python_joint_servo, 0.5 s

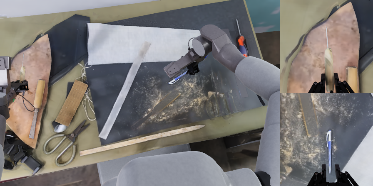R joints 54 35 -89 -53 -6 -3 57, 440 -244 84, -5 13 -99, 94 33 0, 20. L joints -34 47 60 -51 -58 23 -9, 527 433 94, 55 -9 -83, -19 -98 -2, 19. Camera 108 28 1301, 22 -5 -97, -21 -98 0
right.servo_j([0.949, 0.603, -1.553, -0.926, -0.106, -0.057, 0.996])
right.gripper.move(0.020)
left.servo_j([-0.593, 0.815, 1.039, -0.899, -1.004, 0.402, -0.163])
left.gripper.move(0.019)

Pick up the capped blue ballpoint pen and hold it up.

right.servo_j([0.895, 0.454, -1.566, -0.668, -0.125, -0.173, 0.920])
right.gripper.move(0.019)
left.servo_j([-0.606, 0.738, 1.063, -0.766, -0.972, 0.351, -0.197])
left.gripper.move(0.005)
